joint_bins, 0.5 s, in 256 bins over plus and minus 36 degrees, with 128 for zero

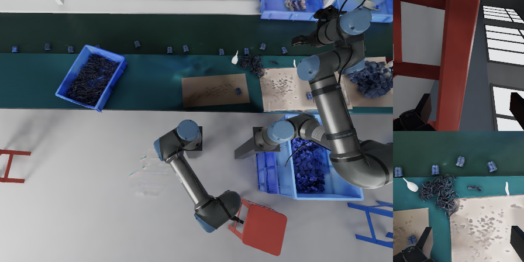R joints -71 -54 -113 -77 82 16, 375 -296 413, 46 1 -89, 1 -100 -1, 87. L joints 124 -179 -86 -100 239 78, -559 -137 -334, -42 -90 -7, 11 -13 99, 88. Camera -251 199 1157, 25 0 -97, 1 -100 0

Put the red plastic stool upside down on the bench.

128 128 128 128 128 128 254 134 113 139 145 133 159 255
